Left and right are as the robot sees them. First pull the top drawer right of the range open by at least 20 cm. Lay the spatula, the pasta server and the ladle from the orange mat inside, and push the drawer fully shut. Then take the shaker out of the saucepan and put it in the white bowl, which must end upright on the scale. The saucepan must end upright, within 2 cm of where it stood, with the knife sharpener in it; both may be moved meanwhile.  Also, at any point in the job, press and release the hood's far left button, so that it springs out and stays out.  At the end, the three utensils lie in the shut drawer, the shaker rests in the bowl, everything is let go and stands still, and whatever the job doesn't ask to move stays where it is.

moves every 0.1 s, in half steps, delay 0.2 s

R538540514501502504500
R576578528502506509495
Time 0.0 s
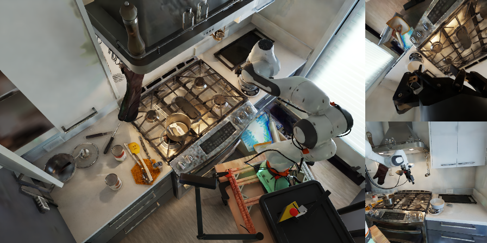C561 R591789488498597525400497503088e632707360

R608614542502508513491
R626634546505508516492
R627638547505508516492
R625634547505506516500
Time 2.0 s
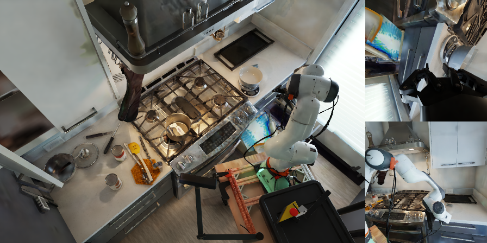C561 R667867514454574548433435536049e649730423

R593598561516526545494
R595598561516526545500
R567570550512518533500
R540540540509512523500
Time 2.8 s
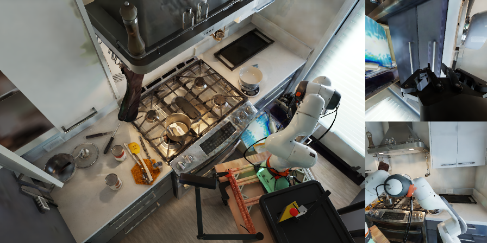C561 R687891523444552564465415538040e672760435

R500490507
R500494500
R500498497
R499498496
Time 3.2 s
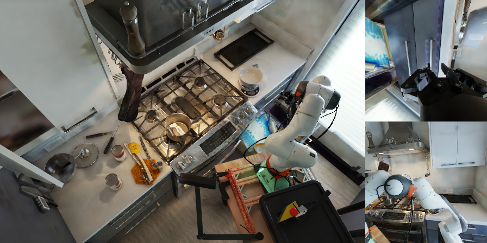C561 R687889526443551565467414538040e672760435

R501500494
R501500494
R501500494
R501500494
R501500494
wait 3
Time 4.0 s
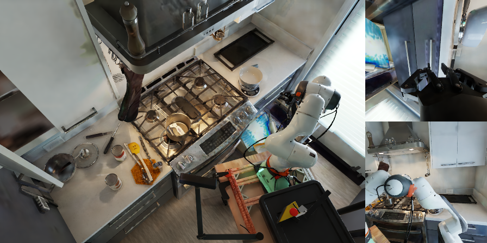C561 R687889526443550565467414538040e672760435

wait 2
R471526531
R445556563
R431572578
R433588585
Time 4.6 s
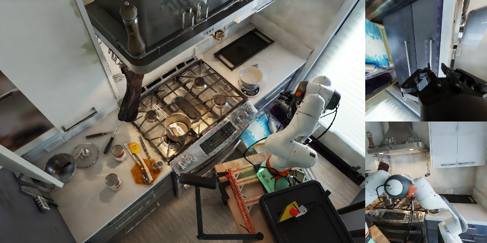C561 R687889526443550565468413538040e672760435

R449582575497500492500
R465572566497502492500
R487550550498502494460
R501534534498502494460
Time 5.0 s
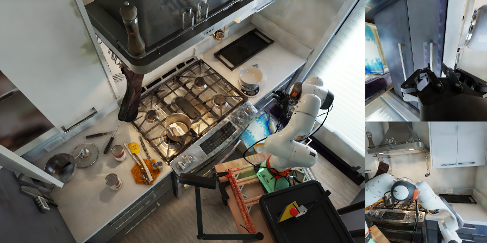C561 R675896534441548565469412537040e669768439

R509522526499504496463
R510518520498504497473
R507512522498504497483
R505506524500502497488
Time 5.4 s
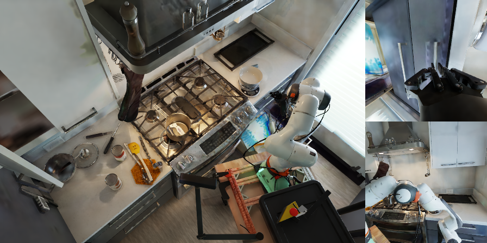C561 R673901538442549565468413537018e667772441

R505506524500502497488
R505506524500502497488
R505506524
R505506524
R505506524
R505506524
R520506507
R533506491
R562506456
R593506424
R624506385
R651506355
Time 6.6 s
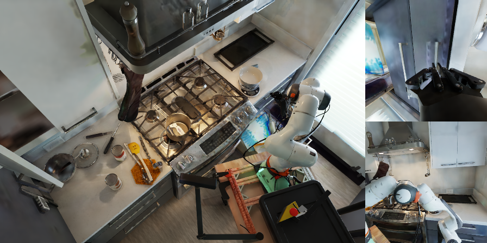C561 R673901537442549565468413537012e669772440

R669506335498504494490
R676506327496506491490
R674506328496506491490
R667508336494506489490
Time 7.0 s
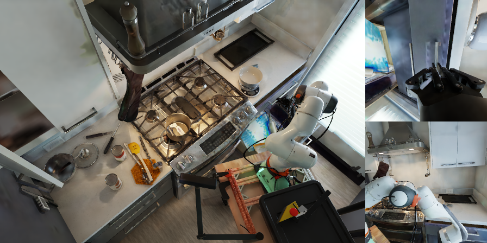C561 R686901522439546565470411535012e677772436

R659508345494506489490
R653508354494506489490
R647508359496506491490
R645508363496506491490
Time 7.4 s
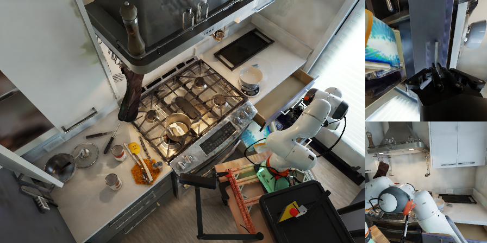C561 R704901502440546565470411535012e686770429

R609508402497504492490
R576508441498502494490
R543508478
R521508504
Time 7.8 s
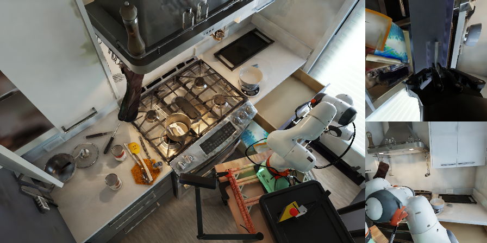C561 R723901480443549566469413537012e694770420

R509508516
R509508518
R509508518
R509508518
R509508518
R509508518
R509508518
R509508518
R509508518
R509508518499498498522
R509508518499498498522
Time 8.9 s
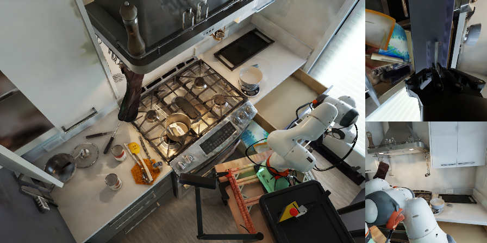C561 R726901477443549566468413538012e696771419

R509508518499498498522
R502510509497498500512
R496514498
R494512492
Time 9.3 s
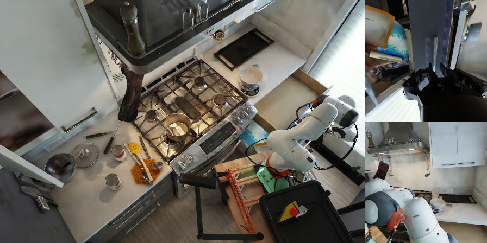C561 R727901480444549566467413537033e696771419

R496508491
R500502493
R501498494
R500496497
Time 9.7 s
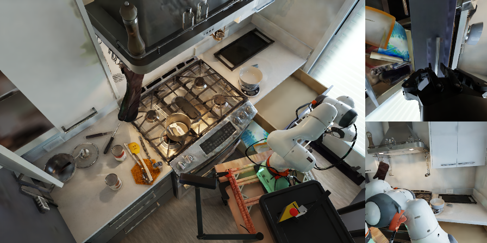C561 R727903480443550565468413538034e696773419

R500496497
R500494497
R516466478498500497500
R532438459
R516380471488502487500
R488330491480504480500
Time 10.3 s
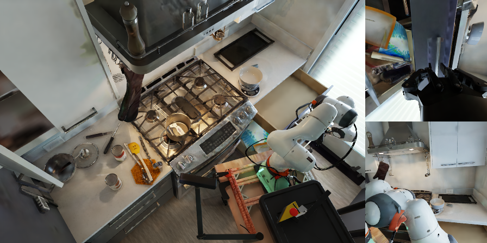C561 R728902479444551565467414539034e695771419

R437300522473504473500
R391288544466502468500
R334320558465496466500
R297356559465492466500
